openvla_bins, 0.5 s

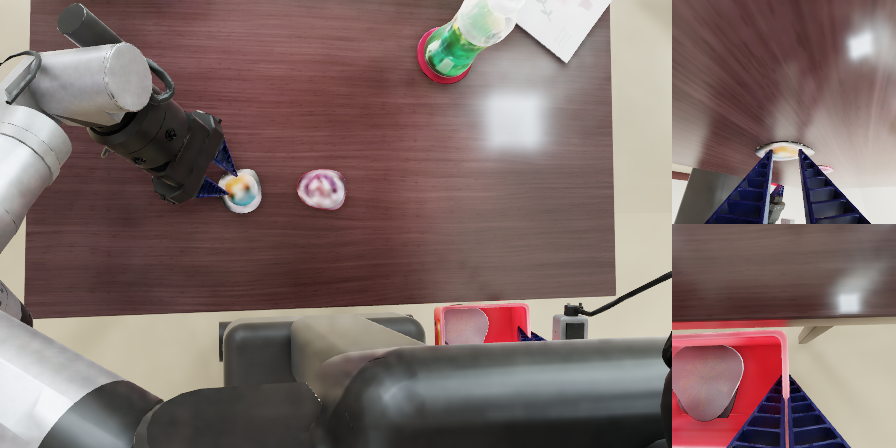R 302 173 959, -18 -47 87, 98 -2 19, 5. L -156 -60 843, 32 28 91, 41 -90 13, 28. Camera 865, 18 -6 -98

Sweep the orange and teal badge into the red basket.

128 128 128 128 128 128 0 146 136 131 126 129 139 67
